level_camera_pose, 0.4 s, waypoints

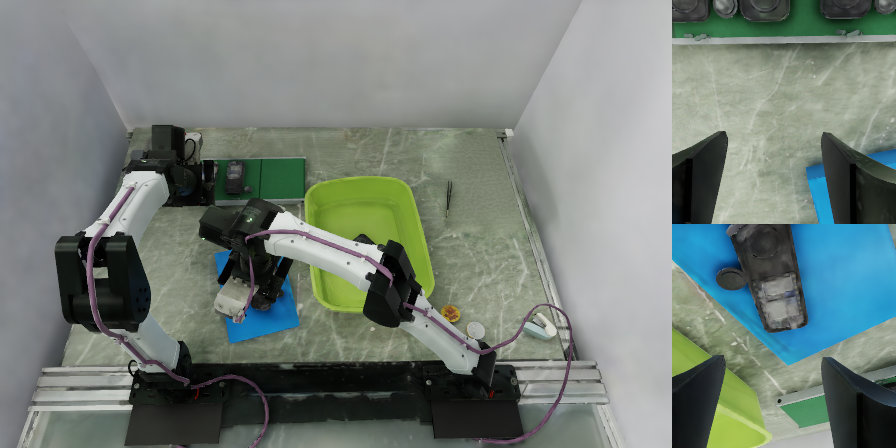R -137 830 401, -12 99 0, -94 -11 31, 68. L -310 818 572, -2 84 54, 100 0 4, 67. Camera 942, 2 85 53, 100 -2 0
R466707350488599500406489531068 L422704393498584554600500504067

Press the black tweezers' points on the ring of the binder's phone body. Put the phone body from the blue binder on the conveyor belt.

R492690367488593535453464581068 L422705393498584554600500504068
